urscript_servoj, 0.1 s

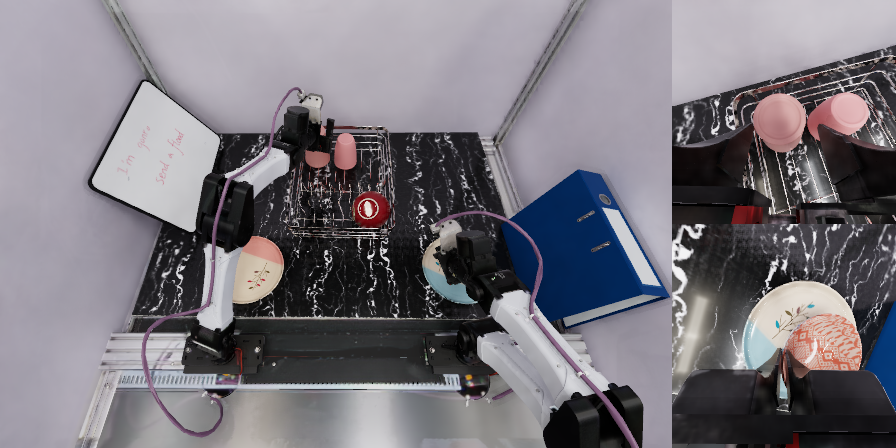R joints 12 45 21 -27 4 -15, 210 -282 67, 65 6 -76, 35 -91 23, 6. L joints -21 133 108 1 -3 -1, 618 86 148, 87 -28 -40, -30 -95 0, 86. Camera -121 11 854, 51 1 -86, 0 -100 -1
servoj([0.2051, 0.7782, 0.3664, -0.4743, 0.0733, -0.2633]) # right
rq_move(237) # right
servoj([-0.3605, 2.3186, 1.8831, 0.0142, -0.0461, -0.0249]) # left
rq_move(4) # left

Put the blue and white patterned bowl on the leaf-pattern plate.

servoj([0.2039, 0.7869, 0.3375, -0.4112, 0.0637, -0.2565]) # right
rq_move(255) # right
servoj([-0.3510, 2.3706, 1.9675, -0.0264, -0.0381, -0.0200]) # left
rq_move(2) # left
